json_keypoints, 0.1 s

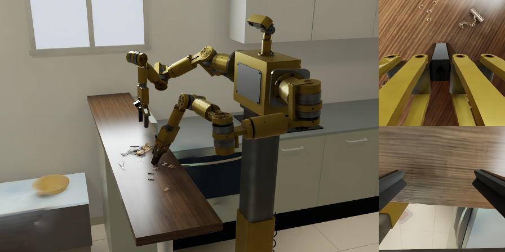R 433 -454 44, 2 1 -100, 5 -100 -1, 91. L 489 -27 18, 23 -42 -88, -87 -49 0, 0. Camera 946 1674 835, -33 -88 -34, -94 35 0
{"right": {"points": [430.6, -455.8, 164.3, 430.5, -398.9, 44.9, 436.1, -509.8, 43.7]}, "left": {"points": [461.0, 23.6, 123.7, 480.1, -31.5, 18.3, 497.6, -21.7, 18.3]}}

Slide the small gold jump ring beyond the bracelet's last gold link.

{"right": {"points": [430.7, -455.9, 164.3, 430.7, -399.1, 44.9, 436.4, -510.0, 43.8]}, "left": {"points": [456.8, 29.0, 123.3, 475.4, -25.4, 17.5, 492.8, -15.5, 17.4]}}
